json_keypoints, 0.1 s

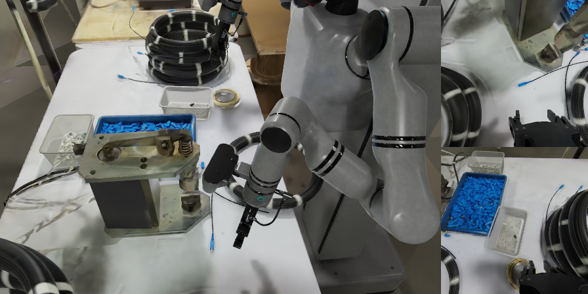R 238 -356 159, 31 4 -95, 12 -99 0, 26. L 215 268 85, 13 -6 -99, -43 -91 0, 64. Camera 301 665 734, -6 -71 -70, -100 8 0
{"right": {"points": [201.0, -360.6, 273.1, 235.1, -332.9, 159.1, 240.8, -378.4, 159.0]}, "left": {"points": [198.7, 275.9, 203.7, 196.9, 230.3, 85.0, 232.7, 306.5, 85.1]}}

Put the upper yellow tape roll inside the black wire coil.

{"right": {"points": [193.0, -360.6, 266.1, 223.5, -334.1, 150.9, 228.9, -379.4, 150.9]}, "left": {"points": [194.9, 256.9, 201.4, 190.5, 212.9, 82.1, 227.4, 288.6, 82.6]}}
